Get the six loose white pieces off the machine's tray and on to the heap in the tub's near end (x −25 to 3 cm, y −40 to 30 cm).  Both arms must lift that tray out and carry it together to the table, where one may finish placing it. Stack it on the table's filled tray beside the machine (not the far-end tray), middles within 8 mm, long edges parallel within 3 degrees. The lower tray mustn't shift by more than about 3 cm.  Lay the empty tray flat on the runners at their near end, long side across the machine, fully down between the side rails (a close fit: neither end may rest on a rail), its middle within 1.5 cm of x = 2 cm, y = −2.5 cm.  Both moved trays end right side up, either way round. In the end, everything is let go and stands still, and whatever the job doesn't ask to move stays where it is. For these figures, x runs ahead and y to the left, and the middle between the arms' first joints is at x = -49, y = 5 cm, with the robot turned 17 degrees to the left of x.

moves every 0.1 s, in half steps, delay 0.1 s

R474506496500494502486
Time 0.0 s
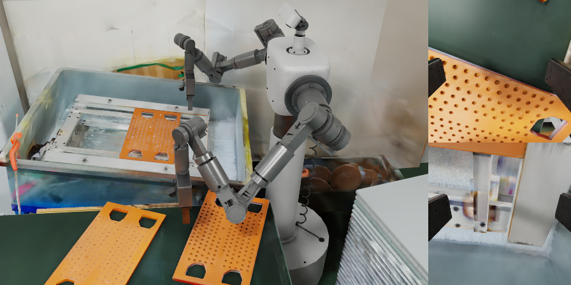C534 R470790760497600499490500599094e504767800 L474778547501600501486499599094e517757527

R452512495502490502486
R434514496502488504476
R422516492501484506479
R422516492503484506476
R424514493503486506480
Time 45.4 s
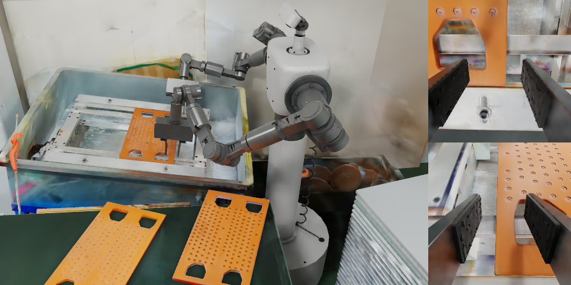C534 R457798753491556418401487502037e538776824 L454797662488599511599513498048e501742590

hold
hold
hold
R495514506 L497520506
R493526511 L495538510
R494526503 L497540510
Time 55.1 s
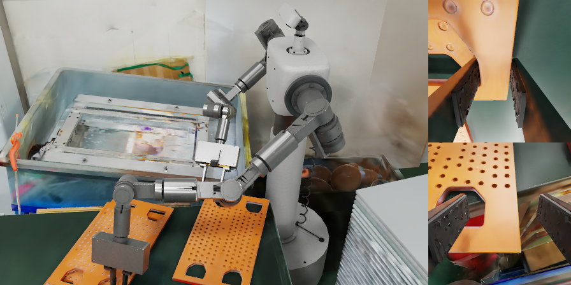C534 R497785586480563425403500525060e518772714 L425789469489593466595500470027e511721509

L469504471487498507490e481502528
L481506484494498501490
L495504493500498498490
Re488492503 L496504498502498500490
Re488492503 L498506498502500500490
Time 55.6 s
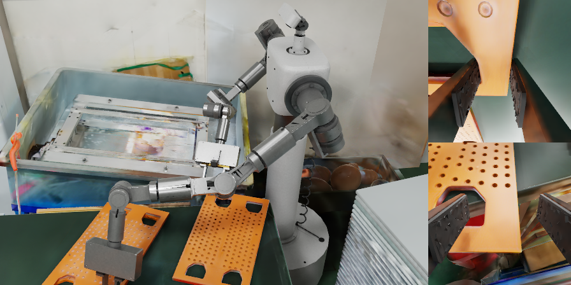C534 R498786586481563425403500525060e517772714 L420791464487591460594499467026e507719515

hold
hold
hold
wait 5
L498484500498498504490
L500472500495498508490
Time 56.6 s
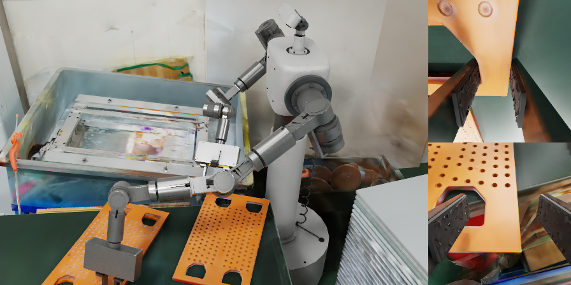C534 R498785586481563425403500525060e516771715 L421791464487591461594499467026e506718515

L501484490495496506490
L496496482
L493502487502498500490
L497504492504498498490
L498506498
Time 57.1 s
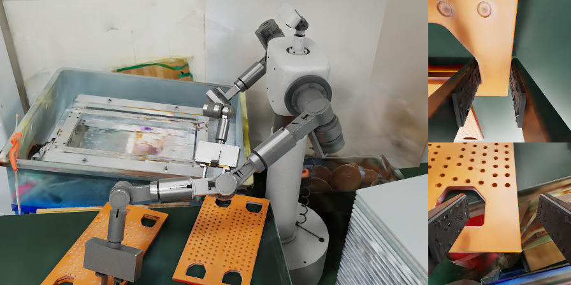C534 R498786586481563425403500525060e516771715 L420790462486591460594500467026e507719514

L498506498502498498490
L498502496e484482523
L496494500
hold
hold
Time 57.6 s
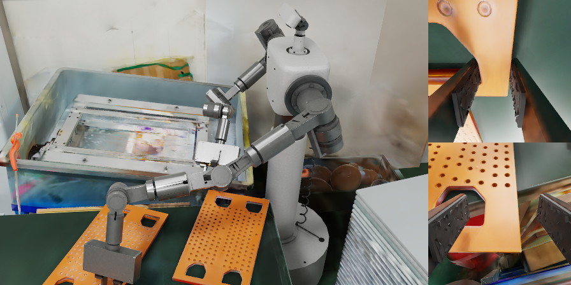C534 R497786586481563425403500525060e516771715 L420791462488591461594499467026e504715518

hold
R503476508 L498498498498498502521
R504450518 L498500500498498502521
R504438541 L502472502500500498513
R506436559 L503442506e503482488
R503454577 L512446545508480505500e514510481
